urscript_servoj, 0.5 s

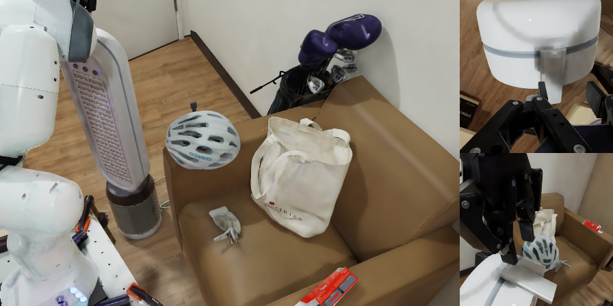R joints 40 45 29 -51 -15 82 -139, 378 583 426, -15 -11 -98, 36 -93 5, 46. Camera 35 -584 1050, 42 54 -73, 79 -61 0
servoj([0.7048, 0.7845, 0.5129, -0.8897, -0.2672, 1.4375, -2.4186])
rq_move(120)

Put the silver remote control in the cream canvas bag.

servoj([0.6894, 0.8646, 0.5444, -0.7763, -0.2555, 1.4046, -2.4795])
